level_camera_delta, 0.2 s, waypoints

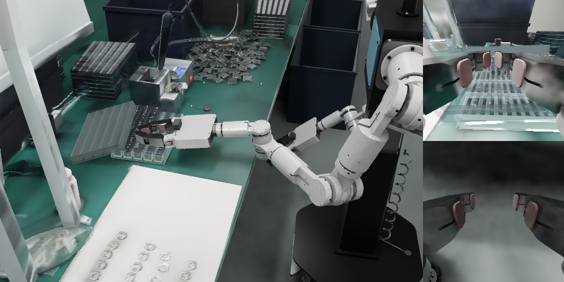R 295 1583 2096, -73 67 14, 18 0 98, 101. L -264 1086 1564, -97 18 17, 18 3 98, 20. Base. Camera 1165, 0 58 81, 100 0 0

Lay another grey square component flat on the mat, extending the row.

R500500500500500500500 L500497499500500500499 B500500500
